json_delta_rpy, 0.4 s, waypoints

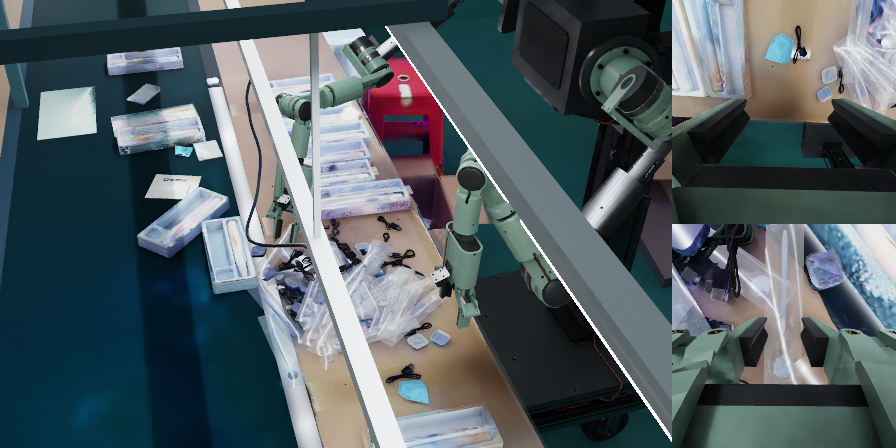R 724 -116 19, 25 31 -92, 77 -64 0, 36. L 501 446 199, 1 -1 -100, 1 -100 1, 75. Base. Head -15 54. Camera 1073 1570 1363, -22 -77 -61, -96 28 0

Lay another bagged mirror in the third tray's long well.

{"right": {"position": {"x": 0.6, "y": -1.1, "z": -1.0}, "rotation": {"roll": -0.3, "pitch": -0.2, "yaw": -0.2}, "grip": 0.00}, "left": {"position": {"x": 0.0, "y": 0.1, "z": 0.0}, "rotation": {"roll": 0.0, "pitch": 0.0, "yaw": -0.1}}, "head": {"pan": 0.0, "tilt": -0.2}}
